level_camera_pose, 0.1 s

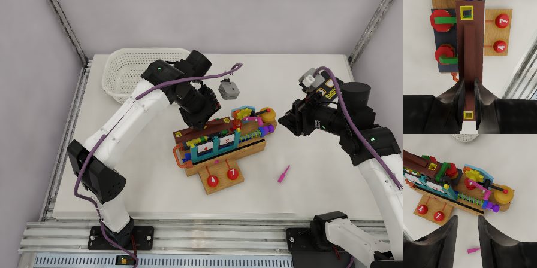R 220 665 442, -64 43 64, 73 8 68, 29. L -5 712 448, 46 88 13, 35 -5 -94, 12. Camera 958, -1 86 50, 100 1 0
R555666360436543564573508568029 L499678362546588513535495406012

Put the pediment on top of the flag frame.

L508679361547586519536501407000
